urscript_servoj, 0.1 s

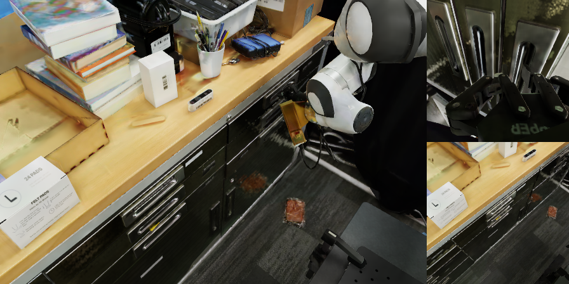R joints -29 49 -11 -104 153 139 -81, 593 -435 222, 83 -31 -47, 50 2 87, 25. Camera 165 355 935, 47 -50 -73, -73 -69 0
servoj([-0.5141, 0.8636, -0.1842, -1.8233, 2.6712, 2.4238, -1.4147])
rq_move(178)

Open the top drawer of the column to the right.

servoj([-0.5051, 0.9225, -0.1759, -1.7392, 2.6988, 2.4569, -1.4173])
rq_move(179)
